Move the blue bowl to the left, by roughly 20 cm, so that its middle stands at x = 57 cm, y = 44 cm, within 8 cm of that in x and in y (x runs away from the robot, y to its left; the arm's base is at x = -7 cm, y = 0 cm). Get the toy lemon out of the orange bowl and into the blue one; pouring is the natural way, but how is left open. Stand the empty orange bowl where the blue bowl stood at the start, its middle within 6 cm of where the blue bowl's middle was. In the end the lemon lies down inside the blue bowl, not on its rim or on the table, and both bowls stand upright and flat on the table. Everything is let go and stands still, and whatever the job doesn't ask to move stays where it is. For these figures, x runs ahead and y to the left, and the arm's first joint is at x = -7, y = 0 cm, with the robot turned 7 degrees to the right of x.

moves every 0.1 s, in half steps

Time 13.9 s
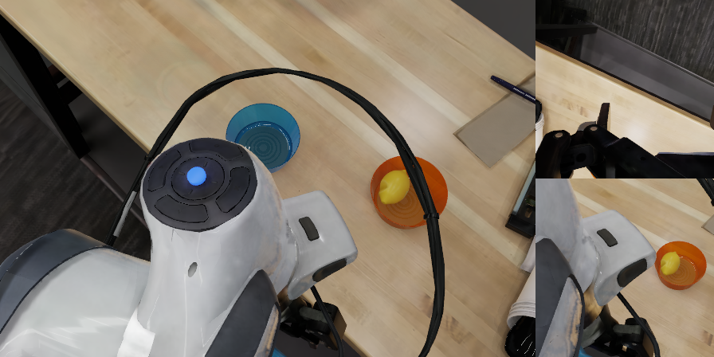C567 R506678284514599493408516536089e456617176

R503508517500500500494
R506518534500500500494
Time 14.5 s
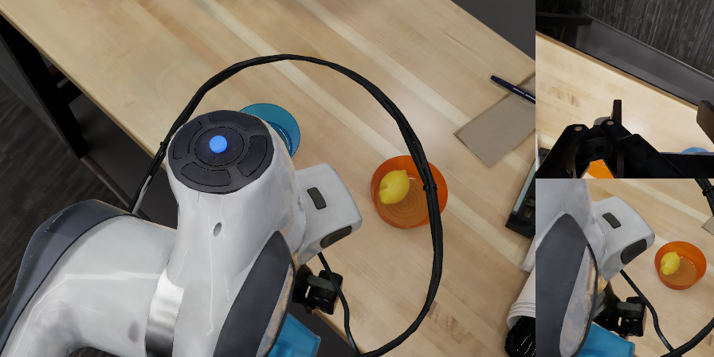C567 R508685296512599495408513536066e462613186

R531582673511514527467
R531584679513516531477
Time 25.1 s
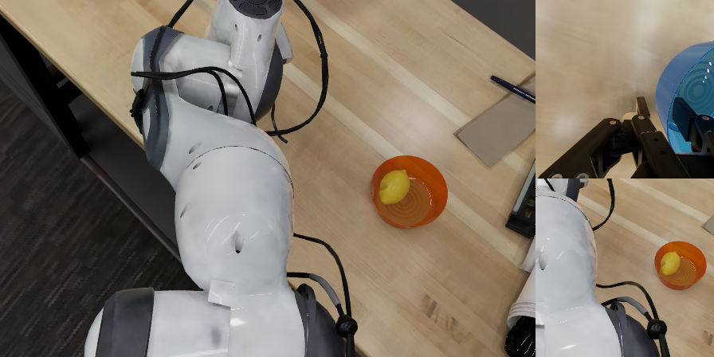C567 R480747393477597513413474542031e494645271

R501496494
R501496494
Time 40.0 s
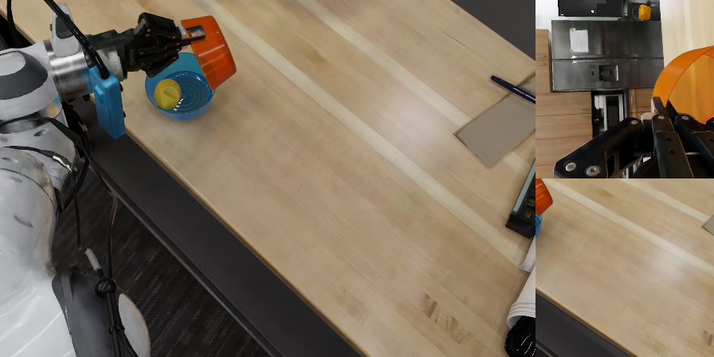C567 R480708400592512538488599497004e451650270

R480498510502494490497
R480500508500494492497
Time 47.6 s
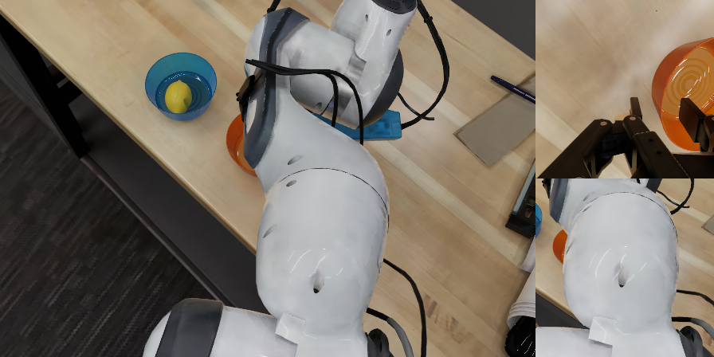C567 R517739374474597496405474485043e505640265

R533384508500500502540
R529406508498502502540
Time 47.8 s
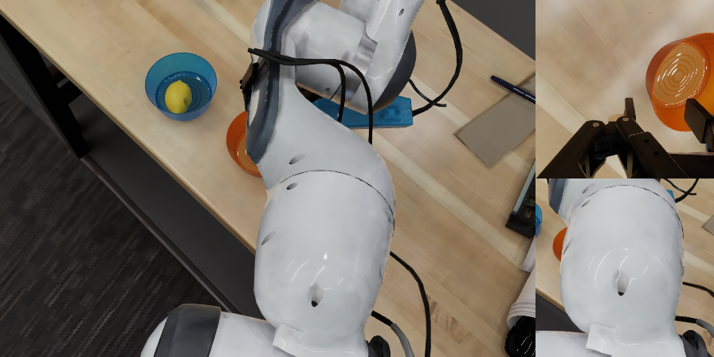C567 R519729374475597497404475485055e505638263

R523430508498502502537
R515464509497502504529
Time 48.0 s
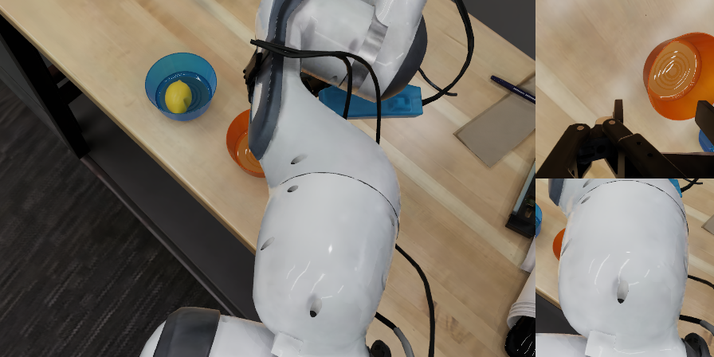C567 R521724374475597497404475485072e505638262

R509488508497502504520
R507500507497502504512
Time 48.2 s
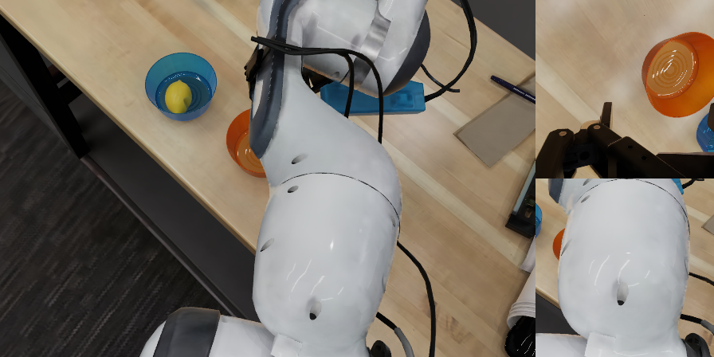C567 R521722374475597496404475485087e505637262

R507504507
R506504509
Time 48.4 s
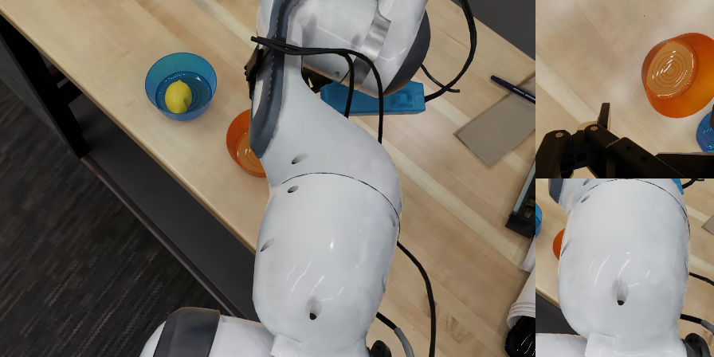C567 R521722374475597496405474485088e505638262

R506504509
R506504511
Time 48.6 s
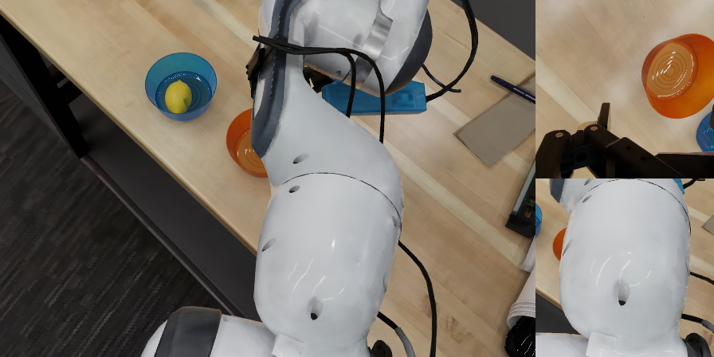C567 R521722374474597496405474485088e506638263

R506504511
R502504509
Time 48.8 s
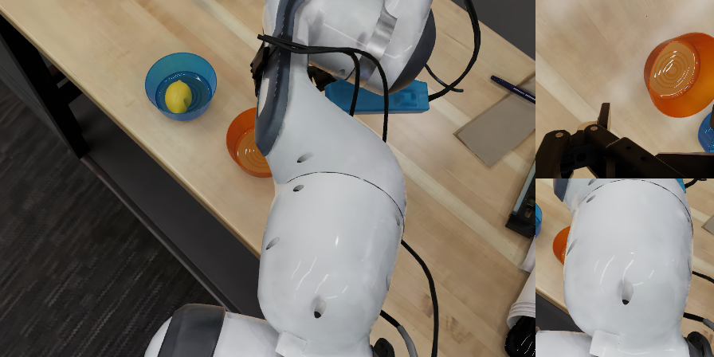C567 R522723374474596496405473485088e506639263

R499502506
R495500503
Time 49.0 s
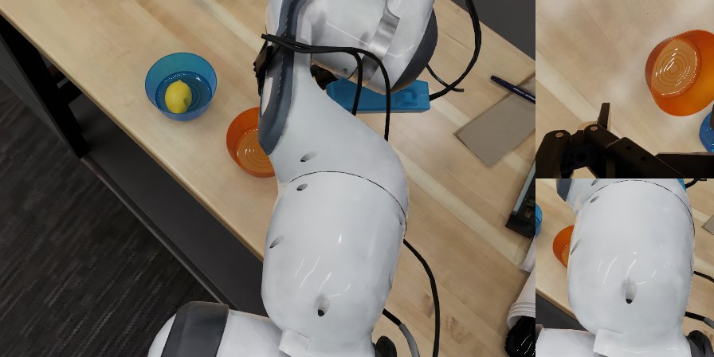C567 R522723375473596496405473486088e507640264

R496498501
R498498498
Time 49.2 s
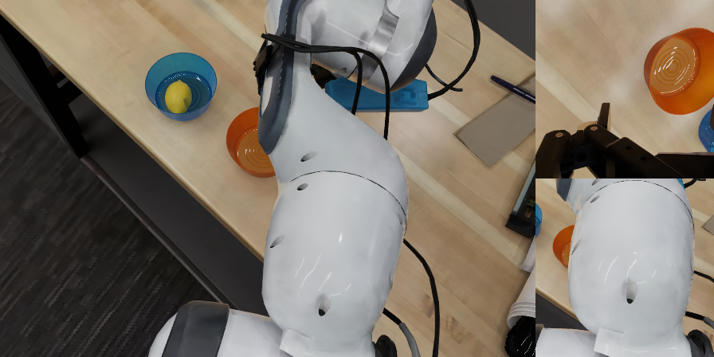C567 R522723375473596496405473486088e507640264

hold
R503500496
R501500496
R501500496
R501500496
R501500496
R501500496
R501500496
R501500496
R501500496
R501500496
R501500496
R501500496
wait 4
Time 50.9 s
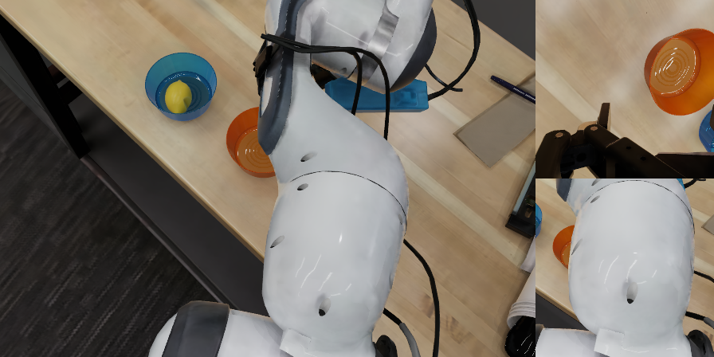C567 R522723375473596496405473486088e507640264

hold
hold
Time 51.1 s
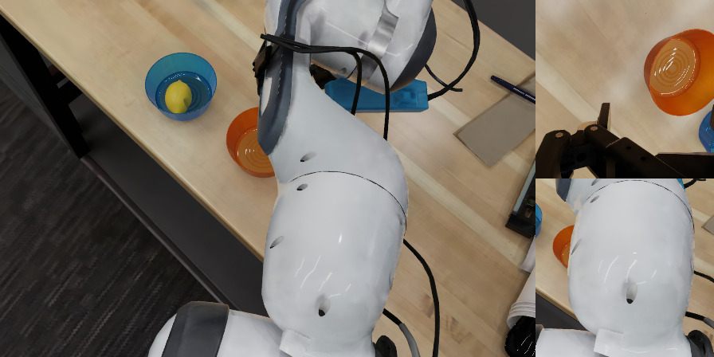C567 R522723375473596495405473486088e507640264

hold
hold
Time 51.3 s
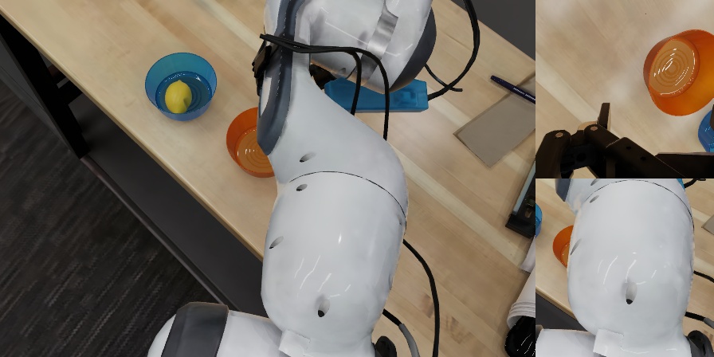C567 R522723375473596495405473486088e506640264

hold
hold
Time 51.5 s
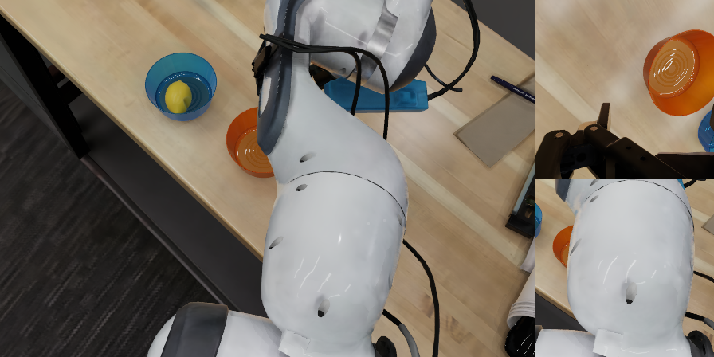C567 R522723375473596495405473486088e506640264

done
